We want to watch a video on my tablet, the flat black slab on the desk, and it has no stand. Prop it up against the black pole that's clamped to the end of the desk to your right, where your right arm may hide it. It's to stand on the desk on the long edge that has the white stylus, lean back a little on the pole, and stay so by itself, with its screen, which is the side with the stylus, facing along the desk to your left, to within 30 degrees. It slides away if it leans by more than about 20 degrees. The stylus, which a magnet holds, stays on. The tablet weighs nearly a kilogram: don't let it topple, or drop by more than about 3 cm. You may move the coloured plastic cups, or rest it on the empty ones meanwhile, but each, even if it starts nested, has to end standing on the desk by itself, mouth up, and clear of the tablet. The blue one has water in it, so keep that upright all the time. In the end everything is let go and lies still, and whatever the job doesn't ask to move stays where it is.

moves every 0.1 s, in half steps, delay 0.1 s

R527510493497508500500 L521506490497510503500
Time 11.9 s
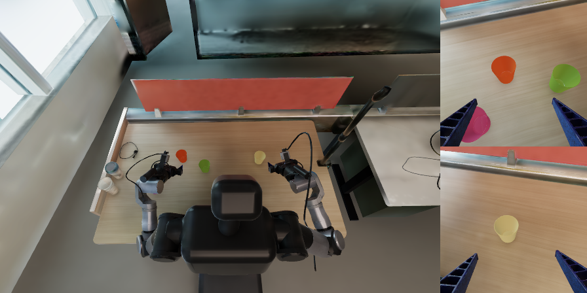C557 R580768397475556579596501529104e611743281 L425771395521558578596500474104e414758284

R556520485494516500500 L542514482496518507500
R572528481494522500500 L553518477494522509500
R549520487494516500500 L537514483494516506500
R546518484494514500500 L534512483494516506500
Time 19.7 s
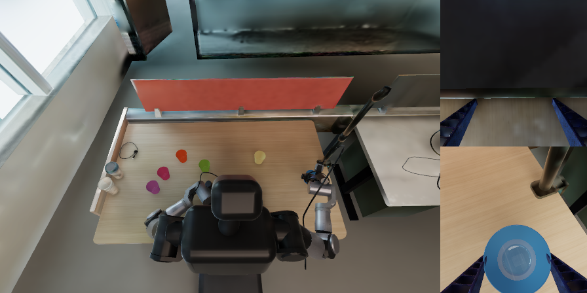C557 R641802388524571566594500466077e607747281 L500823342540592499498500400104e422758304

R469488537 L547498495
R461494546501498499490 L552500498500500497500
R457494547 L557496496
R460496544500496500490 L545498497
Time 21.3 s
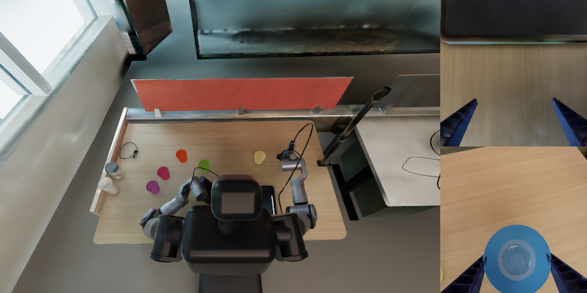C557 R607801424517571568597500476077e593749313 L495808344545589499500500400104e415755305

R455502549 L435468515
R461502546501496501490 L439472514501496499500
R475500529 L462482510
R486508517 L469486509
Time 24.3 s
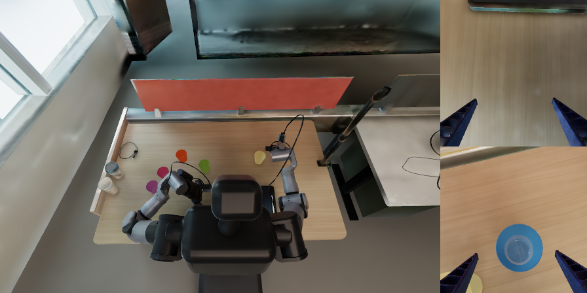C557 R592795432515574566597503474103e585747324 L472797349546589502504500400104e400744300

R478498448490518513500
R475502440489520514500
R475506445490518513500
R474500447490518513500
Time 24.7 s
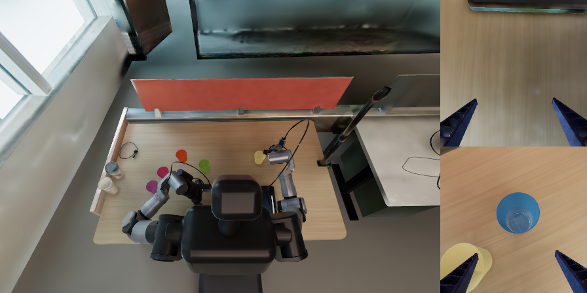C557 R587796420516580558591510461103e584751320 L472797349546589502504500400104e400744300

R469498440489520514500
R472496445490516513500
R471498444490516513500
R467500440490520516500
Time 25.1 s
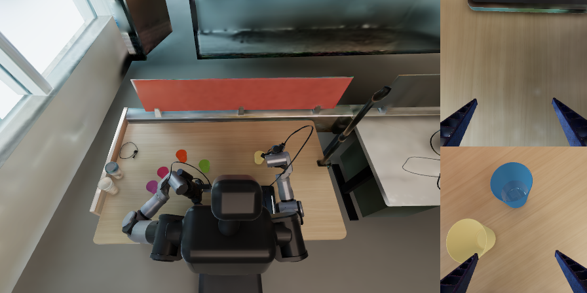C557 R581796409515586549584514448103e581754317 L472797349546589502504500400104e400744300

R468502444490518513500
R468508447490518513500e500510483
R462516444490520513500e504510479
R462522441489516511500
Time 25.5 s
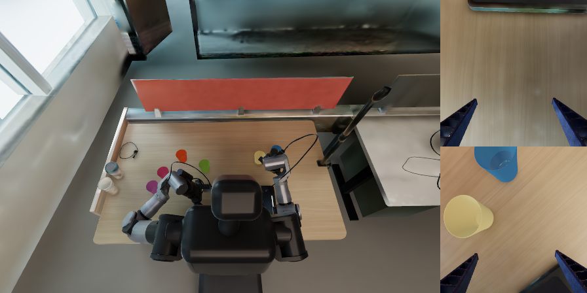C557 R574797397513590541574519435103e578756314 L472797349546589502504500400104e400744300

R460522441489516514500
R458520440489518514500
R460520441490518513500e508508477
R477512466493510507500e530496490
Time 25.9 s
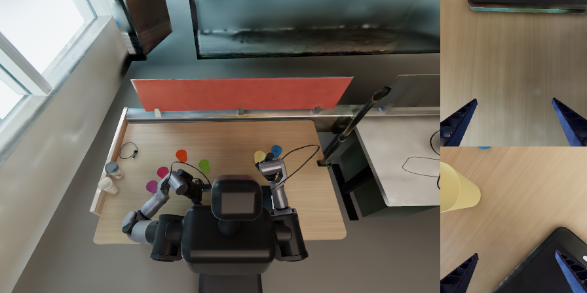C557 R565801385508594532563520425103e576759309 L472797349546589502504500400104e400744300

R478510465492508506500
R461510454490516510500
R451512444489518514500
R457512444489516511500
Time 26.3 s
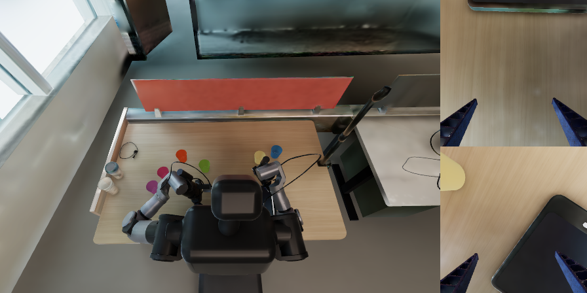C557 R558803377504597526553520417103e580759307 L472797349546589502504500400104e400744300

R454510444489516511500
R454510444489516511500e524494490
R453510445489516511500
R450510448490516513500
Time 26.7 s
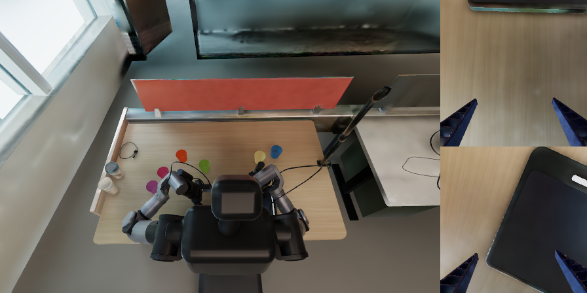C557 R548805366498598518539517410103e585758305 L472797349546589502504500400104e400744300

R447510448489518514500
R448510447489518514500e501504484
R446510447489516514500e501504484
R448510450489516511500
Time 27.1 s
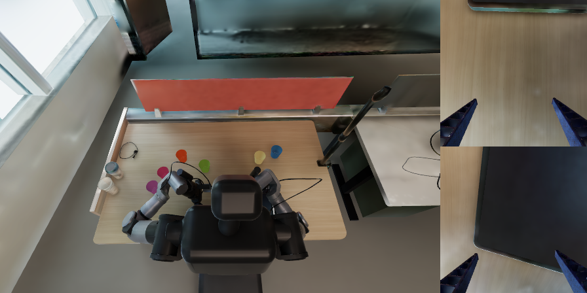C557 R537807356490599511525514404103e584759301 L472797349546589502504500400104e400744300

R446510453487518513500
R444510454489518514500e497506483
R450508457490516513500e511498489
R470506471493508507500
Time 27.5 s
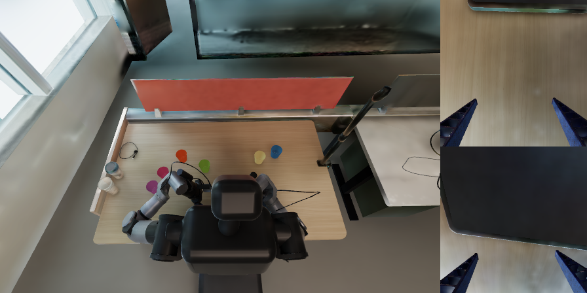C557 R526809347481598506511508401103e582761297 L472797349546589502504500400104e400744300

R474504478494506506500
R473504479494508506500e511496500
R474504478494508506500e521490504
R483504483496506504500
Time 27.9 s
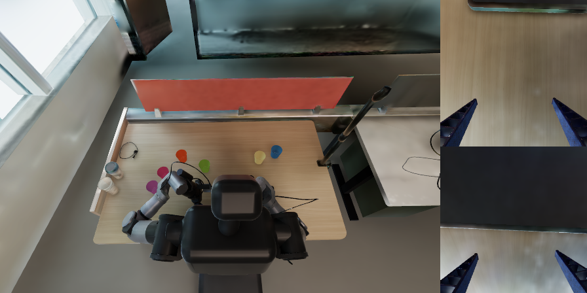C557 R520810342477597503504504400103e583761296 L472797349546589502504500400104e400744300

R483502486497504506500
R486502489499504504500e517492505
R489502489497504503500e523488514
R491502492499502501500
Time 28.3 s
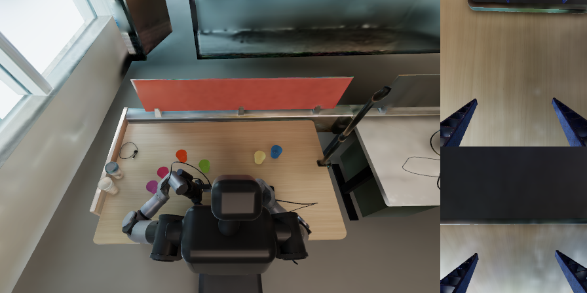C557 R516810339474596502500502400103e585760297 L472797349546589502504500400104e400744300

R489502492497504503500
R490502490
R493502493e513492510
R497502497e516490513
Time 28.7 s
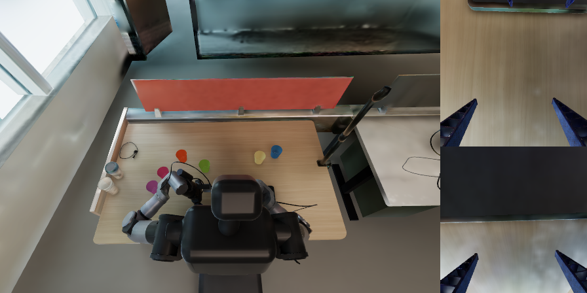C557 R514811338472596501498500400103e586759297 L472797349546589502504500400104e400744300

hold
hold
hold
R501518499
R503538500
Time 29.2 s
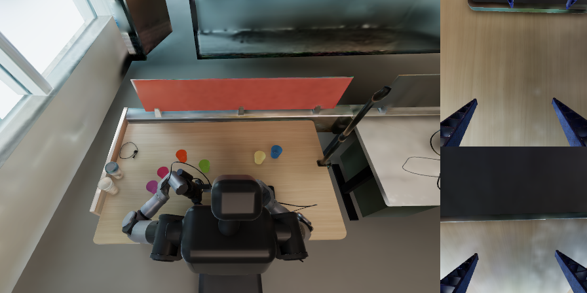C557 R514811338472596501498501400103e588758298 L472797349546589502504500400104e400744300

R506548497
R506548497
R518538498
R531526497
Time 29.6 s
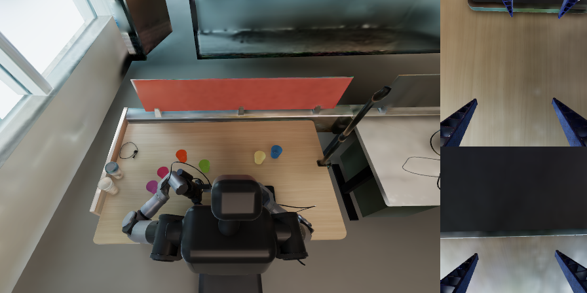C557 R515820338472596501498501400103e588759296 L472797349546589502504500400104e400744300

R546512484499492496500
R553504468500484494500
R565502462501480490500
R569502461500478489500
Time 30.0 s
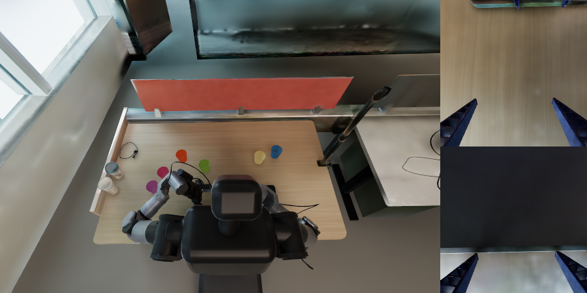C557 R523822334474597499506501400103e594756293 L472797349546589502504500400104e400744300

R555502470500482492500
R555502472501482493500
R565502471503478491500
R562502477501482490500
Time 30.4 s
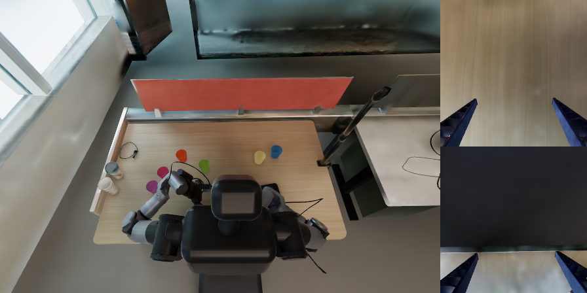C557 R535822327480598496521501402103e603750290 L472797349546589502504500400104e400744300

R558500481501482493500
R565500479503480491500
R562502482503484491500
R562502485503482491500
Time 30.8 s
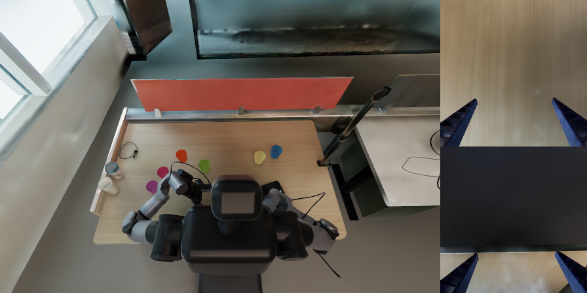C557 R547822322486599495534500406103e610743287 L472797349546589502504500400104e400744300

R568498488504478493500
R564500489503484491500
R561500492503484491500e521470481
R566500495504478493500e524462478
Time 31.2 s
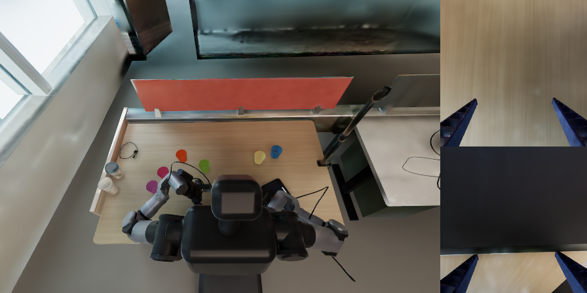C557 R559822320492600496547500412103e616736284 L472797349546589502504500400104e400744300

R564500498504482493500
R565500499504484493500
R569500500506480491500
R565500502506484491500
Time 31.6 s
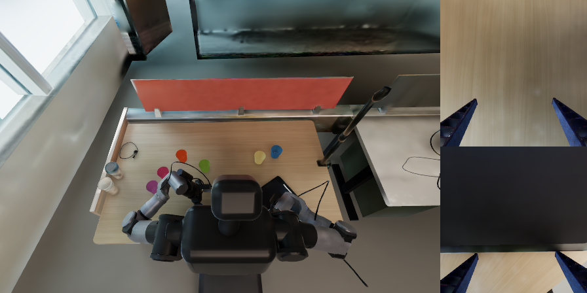C557 R571822319496600498559500419103e621728282 L472797349546589502504500400104e400744300

R562500505506482494500
R571500508506478494500
R567500509506484491500
R564500512506484491500
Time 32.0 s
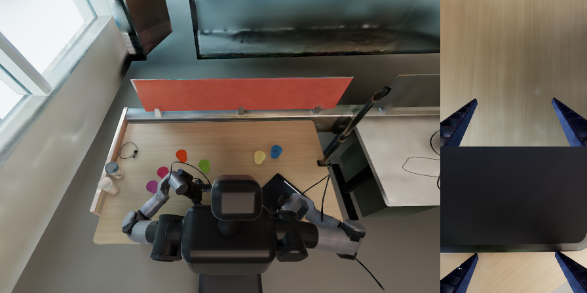C557 R584823319500600501570501428103e625718280 L472797349546589502504500400104e400744300

R569500515507478493500
R565498516506482494500
R562498516506482494500
R568500522508480494500e506470497
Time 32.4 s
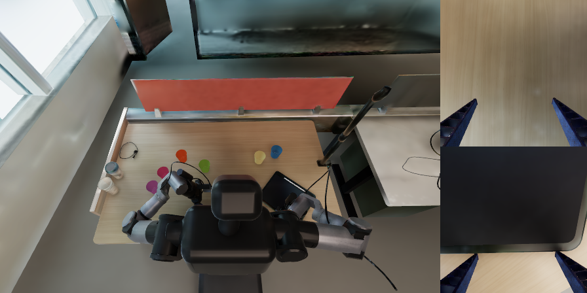C557 R596823322503600505579501439103e627711281 L472797349546589502504500400104e400744300

R561500520506484494500e504478496
R560498522506484494500
R564498529508478494500
R543476514506488494500
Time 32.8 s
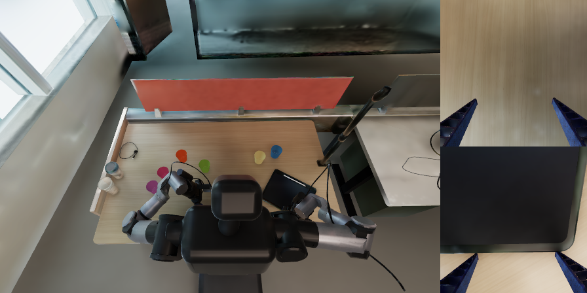C557 R608823326505599510587501451103e628705281 L472797349546589502504500400104e400744300

R510454493
R500446517
R512448548503498500500
R522468575506498497500
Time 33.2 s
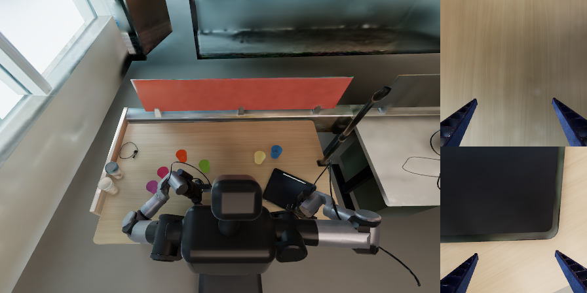C557 R612814328507599512588500453103e628696284 L472797349546589502504500400104e400744300

R521488576
R518498573504500499500
R521498573
R521500570504500499500
